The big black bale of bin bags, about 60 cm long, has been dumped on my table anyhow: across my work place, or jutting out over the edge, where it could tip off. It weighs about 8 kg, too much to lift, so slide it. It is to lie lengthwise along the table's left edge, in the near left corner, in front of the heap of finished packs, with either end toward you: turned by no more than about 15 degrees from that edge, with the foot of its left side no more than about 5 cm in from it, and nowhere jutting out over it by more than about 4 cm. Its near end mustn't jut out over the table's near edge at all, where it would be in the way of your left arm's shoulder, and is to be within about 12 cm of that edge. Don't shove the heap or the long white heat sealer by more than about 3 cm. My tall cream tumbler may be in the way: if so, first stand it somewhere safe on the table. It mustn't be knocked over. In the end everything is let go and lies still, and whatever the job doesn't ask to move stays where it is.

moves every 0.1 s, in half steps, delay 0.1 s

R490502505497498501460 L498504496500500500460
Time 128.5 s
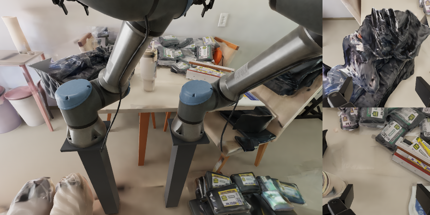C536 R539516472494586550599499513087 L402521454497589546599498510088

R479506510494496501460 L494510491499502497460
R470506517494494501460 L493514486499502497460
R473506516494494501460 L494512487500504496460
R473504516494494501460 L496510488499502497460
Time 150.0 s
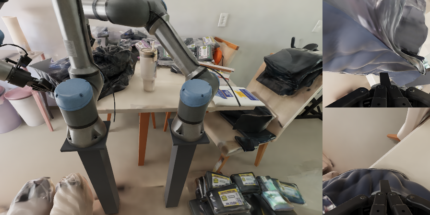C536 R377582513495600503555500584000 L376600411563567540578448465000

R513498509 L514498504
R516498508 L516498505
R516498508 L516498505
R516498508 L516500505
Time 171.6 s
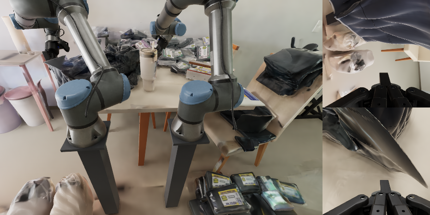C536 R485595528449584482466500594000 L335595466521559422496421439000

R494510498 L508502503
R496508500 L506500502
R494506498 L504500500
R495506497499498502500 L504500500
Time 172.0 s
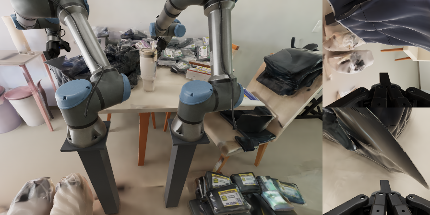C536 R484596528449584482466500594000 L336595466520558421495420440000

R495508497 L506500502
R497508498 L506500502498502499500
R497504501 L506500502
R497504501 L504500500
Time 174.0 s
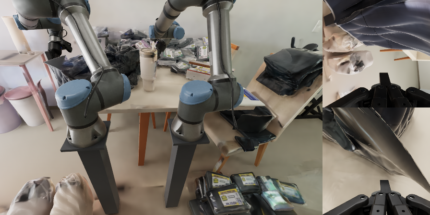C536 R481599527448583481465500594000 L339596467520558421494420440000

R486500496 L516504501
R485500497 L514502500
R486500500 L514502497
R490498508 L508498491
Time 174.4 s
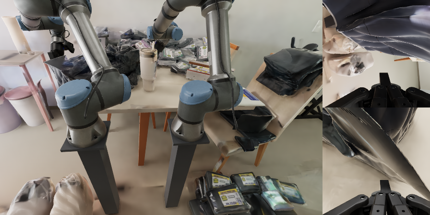C536 R478600526448583481465499594000 L342596467520557421494420440000

R495498511 L504498491
R495498511 L502498489
R496498509 L501498491
R496498509 L501498491
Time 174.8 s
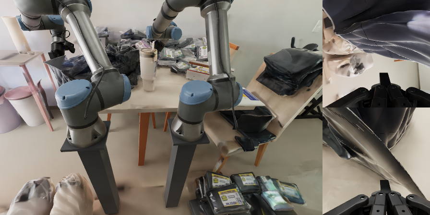C536 R477600528448583481465499594000 L343596465520558421494420440000

R495498508 L501498491
R495500508 L499498490
R495498508 L499498490
R495498511 L499498490
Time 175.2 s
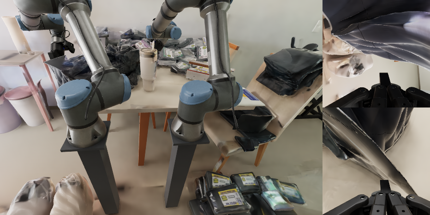C536 R477599529448583481465500594000 L344596464520558421494420440000

R495496511 L501500491
R494496513502502501500 L502500489
R492496512 L504500491498498499500
R491496513 L505500489
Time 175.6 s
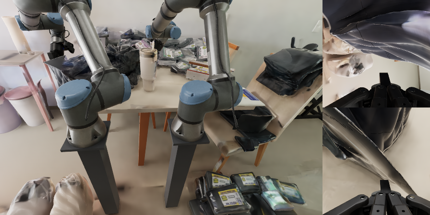C536 R476599530448583481465500594000 L344596463520558421494420440000

R491496513 L505500489498496499500
R491496513503500499500 L506500487498494499500
R490496515504502500500 L506500487498494499500
R490496515 L509500487
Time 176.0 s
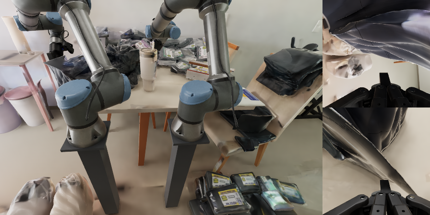C536 R475599532448584482466499594000 L344596461522558421496420440000

R487496516 L509500487498496499500
R489498514 L509500487
R489498514 L508500488501494498500
R489498514502500501500 L509500487
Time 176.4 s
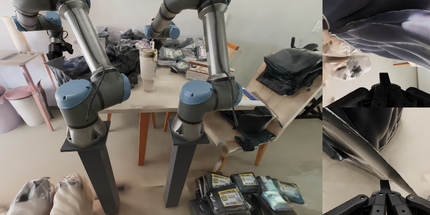C536 R474599534448584484467498594000 L345596459523557422497420440000

R489498514 L508500488501494498500
R489496514504502500500 L509500487
R489496514 L509500489498494499500
R489496514 L509500489
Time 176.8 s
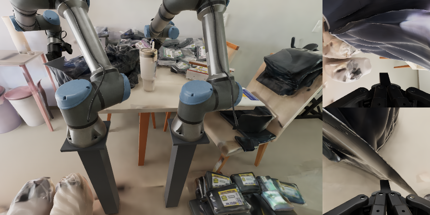C536 R473599537448584485468497595000 L346596457526558423499420440000

R487496513 L509500489498494499500
R487498513 L509500487
R487498513503500502500 L509502487498494499500
R487498513 L509500487
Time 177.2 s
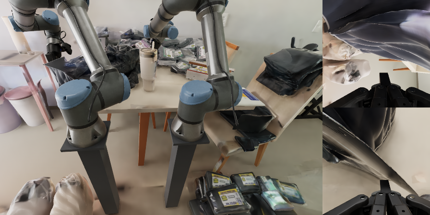C536 R471599539448584486468496595000 L347596455527558423500420440000

R487496513 L509500489498494499500
R487498513 L509500489
R487498513503500499500 L509500489501494498500
R487498513 L510500488
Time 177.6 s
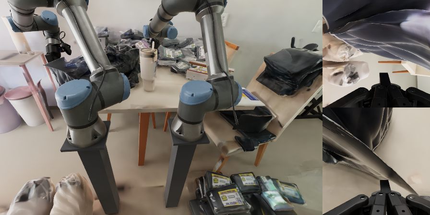C536 R470598541447584487468495595000 L348596453529557424502420440000

R488498511 L509500489501494498500
R487496513 L509500489
R487496513502500501500 L509500489498494499500
R487498513 L510500488
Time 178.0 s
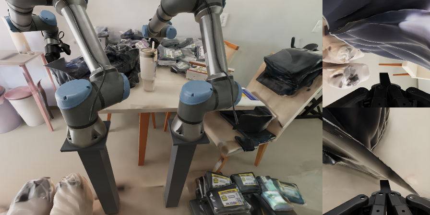C536 R469598543448584488468494595000 L349596452532558425503420440000

R487498513503500502500 L509500489498494499500
R487498513 L510500488
R485496512 L509500489
R485496512503498499500 L510500488498496499500
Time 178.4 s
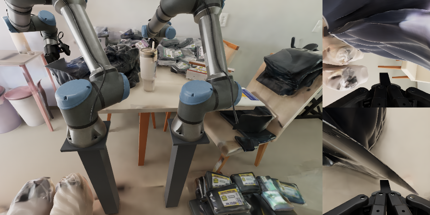C536 R467598545447584489469493595000 L350596450533558425505420440000

R485496512 L509500489
R485498512 L509500489498494499500
R485498512502500501500 L509500489501494498500
R486498510 L509500489501494498500
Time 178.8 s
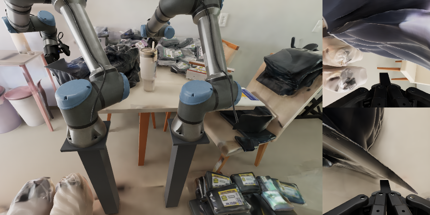C536 R465598546448584489468492594000 L351596448535557426506420441000

R485498512504500500500 L509500489
R486498510 L511500490498496499500
R489498510 L507500493
R490498508 L507502493
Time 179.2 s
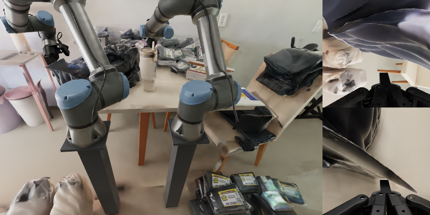C536 R464598548448585491468491594000 L352596447537558427508420441000

R490498508 L507502493499498497500
R488498507 L510500492
R488498507 L509500494499496497500
R490498505502498501500 L509500494
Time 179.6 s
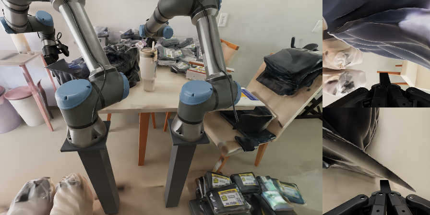C536 R463598549448585491468491594000 L353596446538558428508420441000

R490498505 L508500495
R490498505 L506500494500498500500
R490498505 L506500494
R490498505 L506500494
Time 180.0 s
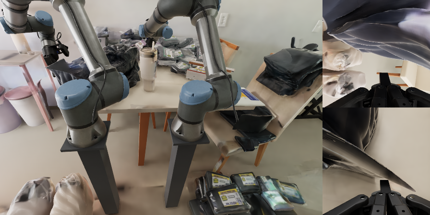C536 R462598550447585491468490594000 L353596445539558428509420441000

R491498503 L508500495498498499500
R490498505 L508500495
R491498503502498501500 L506500494
R490498505 L506500494499496497500
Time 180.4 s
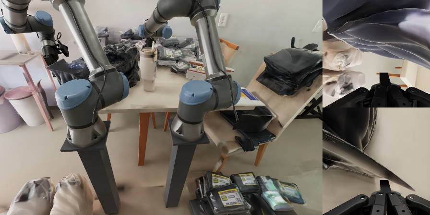C536 R461598551447585491468490594000 L354596444539558428510420441000

R491498503 L506500494
R492498505 L508500495
R492498505 L508500495
R492498505 L508500495
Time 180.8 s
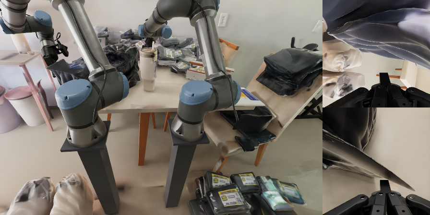C536 R461598552447585491467489594000 L354596443541558429511420441000

R492498505 L507500497
R492498502 L504500498
R494498501 L504502498
R494498501
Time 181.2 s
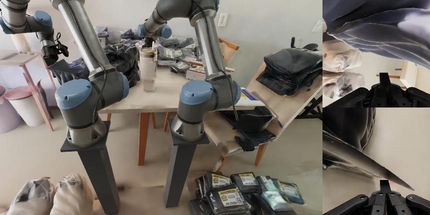C536 R460598552447585491467490594000 L355596443541558429511420441000

R494498501
R494498501
R496498500
R496498500
R492496502503498499500 L504500498498498499500
R490496505 L508500495498496499500
R486494507 L510500492
R485494509 L513500491501494498500
R484494511502498501500 L512500493
R484496511 L512500493500494500500
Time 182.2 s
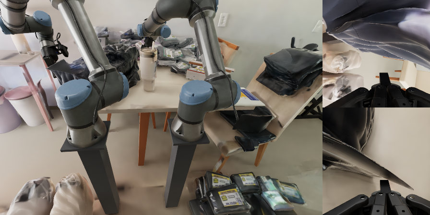C536 R459597553448585492467489594000 L356596442542558430512420441000

R482496510504498500500 L513500491
R482498510 L513500491498494499500
R482498510 L513500491
R482500510 L512500493499494497500
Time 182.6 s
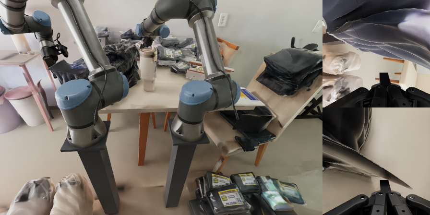C536 R457597555448585493466487593000 L357595441544558431514420442000

R482498510502498501500 L513500491
R482498510 L513500491501494498500
R482498510503496499500 L513500491500494500500
R482498510 L513500491500494500500
